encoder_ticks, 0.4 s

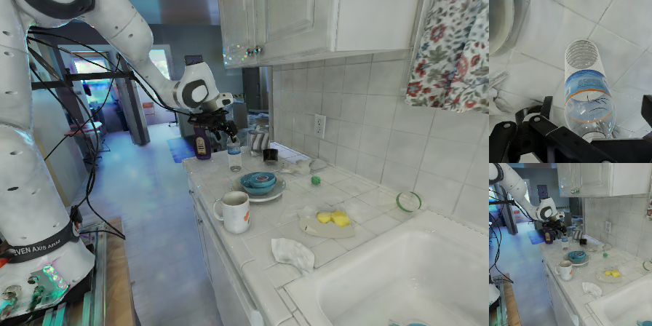R joints 16 14 5 -123 -1 159 1, 616 234 166, 34 13 -93, -36 93 0, 87. Camera 217 -603 439, 46 80 -39, 85 -52 -7
2231,2212,2101,648,2031,3859,2060,87

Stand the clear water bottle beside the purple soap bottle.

2237,2292,2095,728,2017,3867,2072,88
